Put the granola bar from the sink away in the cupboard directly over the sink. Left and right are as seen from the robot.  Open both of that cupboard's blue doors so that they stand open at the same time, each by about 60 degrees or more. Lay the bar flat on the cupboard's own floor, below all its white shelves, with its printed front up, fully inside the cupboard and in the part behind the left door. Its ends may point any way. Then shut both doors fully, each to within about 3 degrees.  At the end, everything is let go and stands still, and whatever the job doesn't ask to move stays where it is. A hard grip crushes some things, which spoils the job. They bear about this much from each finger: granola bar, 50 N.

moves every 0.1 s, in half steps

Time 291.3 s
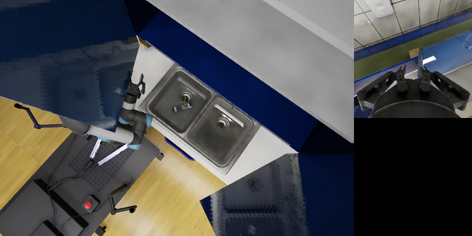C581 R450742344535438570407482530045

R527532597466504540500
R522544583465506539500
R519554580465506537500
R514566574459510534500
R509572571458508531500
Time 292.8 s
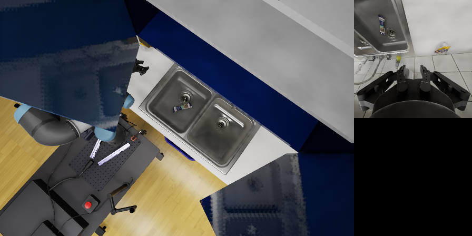C581 R450798380551577537434508575045

R473576502418498520500
R475574501420498519500
R474570499419496517510
R474570499418496515510
R473568497418496515517
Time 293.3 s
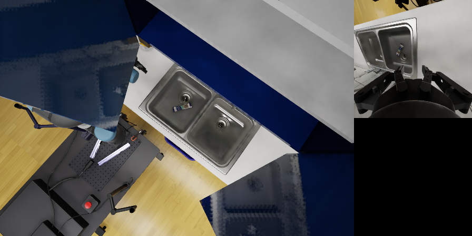C581 R444814379539591486429540559054

R475566496418496515508
R478564493418496515515
R480562492418496515508
R483562489418498515507
R487560488419498517500
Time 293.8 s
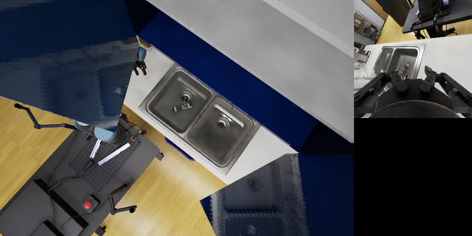C581 R439831376529563428421558519070

R493560481418502520500
R496558478418506522500
R508556463424516526500
R521552452429526528500
R539544428442544532500
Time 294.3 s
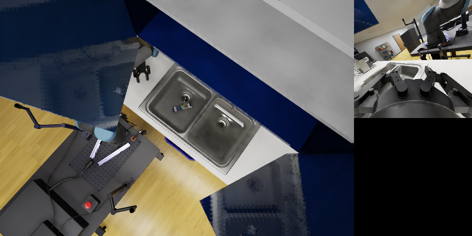C581 R440843368510513401410543496070

R553536412452558531500
R567528392476572528500
R576526384491578522500
R584536381510578515500
R588550386519574510500
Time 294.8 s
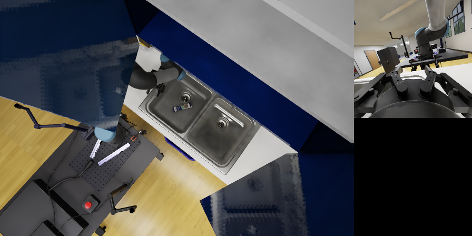C581 R456851343455497411413526543070

R597568404530568502500
R607574420534564494500
R626572455544554480500
R639566478552546468500
R652554512556532456500
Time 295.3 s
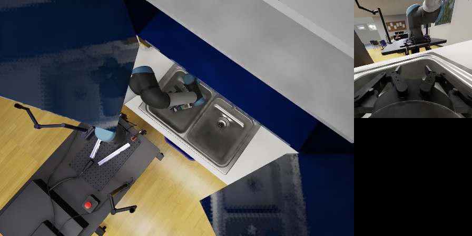C581 R483867329424530443444512582070

R654544524557522451500
R642532537550514450500
R627528536545510454500
R578526526527504471500
R543526514513502484500
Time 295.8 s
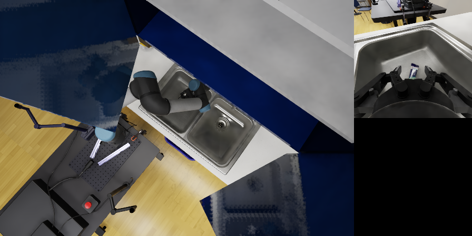C581 R509875336435568466454500589070

R513514506
R508506504
R505500502
R505500502
R503500503
R503500501
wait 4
R503512501
R503526501
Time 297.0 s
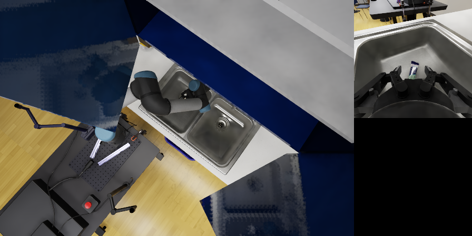C581 R511877336436569467454500589070

R504552499
R504568499
R502574499
R502570499
R499562498
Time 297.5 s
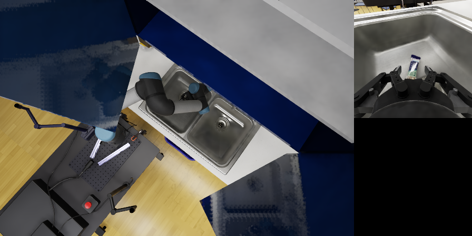C581 R511892336436569467454500589070

R499556498
R499544498
R500536500
R500522500500498500460
R499510498500498500460
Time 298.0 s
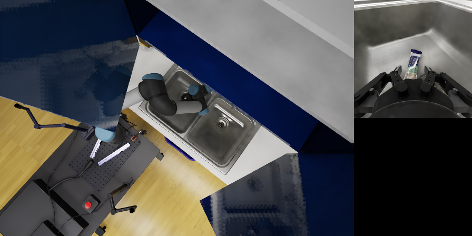C581 R511900336436569467454500589061

R499502498500500500460
R497502499500500500460
R497502499500500500460
R499502498500500500473
R499500498501500502476
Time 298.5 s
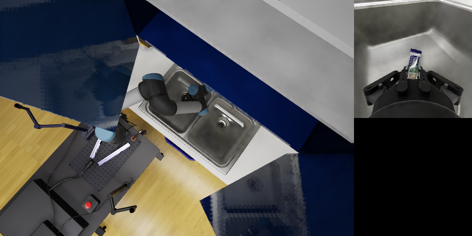C581 R511900336436569467454500589025

R497500499501500502476
R497500499500500500476
hold
hold
hold
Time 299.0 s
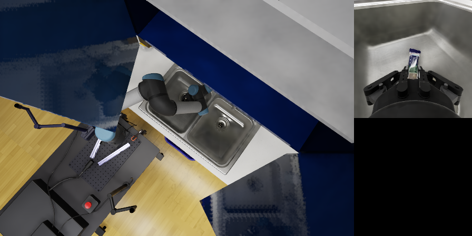C581 R511900336436569467454500589024

hold
R500486500
R500470500
R497442499
R497422499
R487402475517516505490
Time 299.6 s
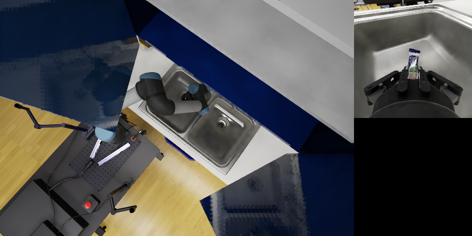C581 R511890336436569468455499589023

R478396453535530508490
R487388430553544517490
R504386426559546521490
R546384429552536532490
R575384438542522540490
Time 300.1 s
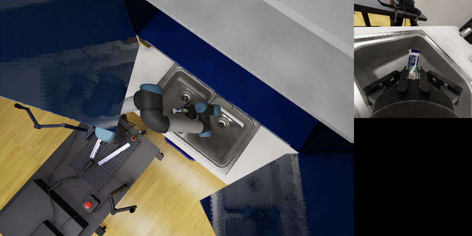C581 R513865321421560515486459590023

R609410436533510543490
R616438427529508543490
R624470415519506527490
R625484411510506511490
R626488413498506488490
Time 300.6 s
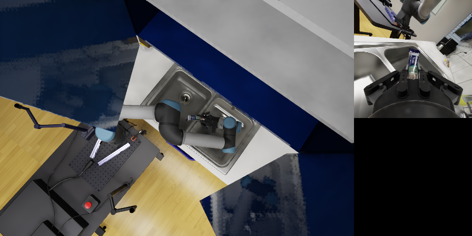C581 R540854303412538528502443582023

R627484417491508476490
R620464443482510464490
R609454466478512459490
R594440484478512457490
R591438486478512459490
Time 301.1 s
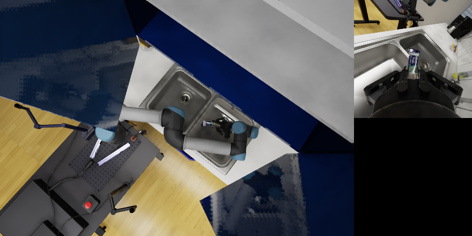C581 R566845293430566527494457590023

R581434487482514462490
R579424488482514462490
R570410489483516459490
R569400489482516458490
R559398491484518457490
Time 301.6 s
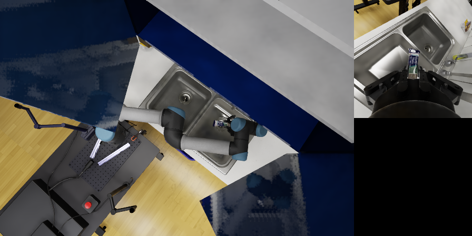C581 R583827290459588523494472596023

R555400492485518459490
R538420494490514467490
R526444497494510479490
R508472499498504490490
R504486499
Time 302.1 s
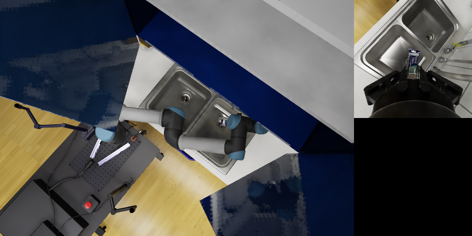C581 R590813289479596520497479598023

R500496500
hold
R498496501
R498496501
hold
